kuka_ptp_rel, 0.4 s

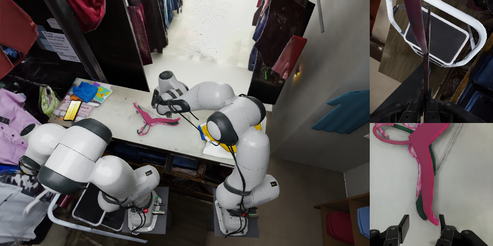R joints 14 25 23 -111 -13 134 -43, 508 125 114, 1 2 -100, 100 -7 1, 49. L joints 32 -2 35 -144 6 131 -41, 151 620 114, -13 -14 -98, 97 20 -16, 7. Camera -171 -3 1184, 50 3 -87, 3 -100 -1

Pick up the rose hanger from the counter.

R: PTP_REL {A1 0.12, A2 -0.07, A3 -0.17, A4 -0.07, A5 0.23, A6 0.13, A7 -0.32}
R: GRIP(49.4)
L: PTP_REL {A1 3.23, A2 -1.13, A3 3.91, A4 -3.45, A5 2.58, A6 6.20, A7 10.72}
L: GRIP(0.0)
